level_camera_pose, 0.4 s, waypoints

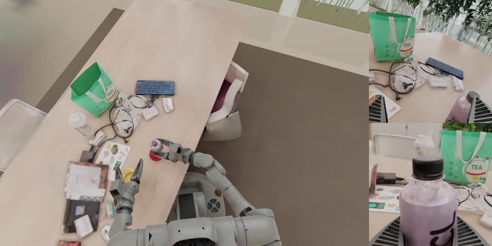R -187 1246 478, -86 34 39, 37 -14 92, 70. L -287 1106 330, -8 37 92, 93 -30 21, 119. Camera 1378, -2 89 45, 100 2 0
R453811369414534539537486592070 L428777333492537592593470521119

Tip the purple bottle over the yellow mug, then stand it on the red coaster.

R442810363413534536525468591029
